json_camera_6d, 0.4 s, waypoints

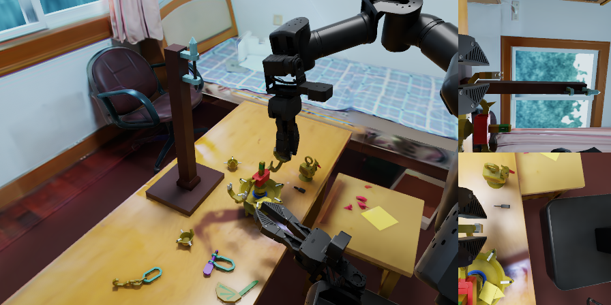R 170 2 955, 16 85 50, -64 47 -60, 26. L 81 142 808, -75 -53 39, 65 -48 59, 25. Camera 760, 0 -79 -61
{"right": {"position": [0.170, 0.002, 0.955], "rotation": [0.750, 0.222, -0.623, -0.641, 0.472, -0.605], "gripper": 0.026}, "left": {"position": [0.081, 0.142, 0.808], "rotation": [0.124, -0.695, -0.708, 0.650, -0.483, 0.587], "gripper": 0.025}}

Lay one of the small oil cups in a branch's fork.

{"right": {"position": [0.163, -0.031, 0.935], "rotation": [0.753, 0.226, -0.618, -0.640, 0.469, -0.609], "gripper": 0.026}, "left": {"position": [0.080, 0.142, 0.808], "rotation": [0.121, -0.704, -0.700, 0.651, -0.477, 0.591], "gripper": 0.026}}
